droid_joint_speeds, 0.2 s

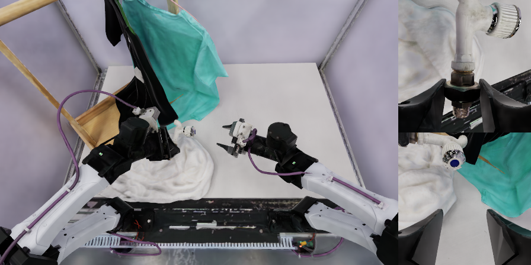R joints 38 58 30 17 -25 -27, 237 -40 215, 43 89 -17, 86 -35 37, 56. L joints -33 51 45 -35 4 -35, 203 131 185, 58 -47 -66, -16 -87 47, 40. Camera -110 13 856, 49 3 -87, 1 -100 -3

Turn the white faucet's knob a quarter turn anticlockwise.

[0.01, 0.01, 0.03, -0.03, 0.02, -0.02, 0.34, 0.37, -0.14, 0.03, -0.31, -0.15, 0.07, 1.00]
